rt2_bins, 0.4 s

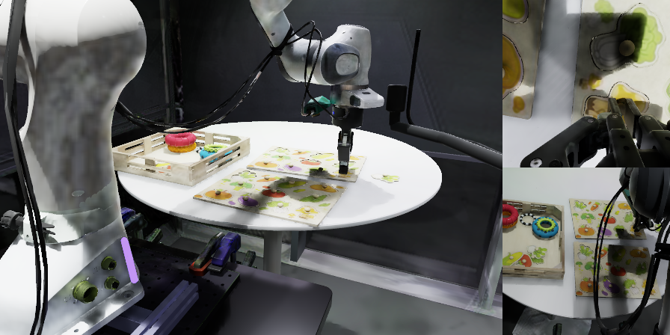R 658 -227 20, 0 0 -100, 99 13 0, 12. Camera -346 -408 371, 86 38 -33, 40 -92 0

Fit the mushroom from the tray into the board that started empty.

0 129 127 127 129 127 129 178
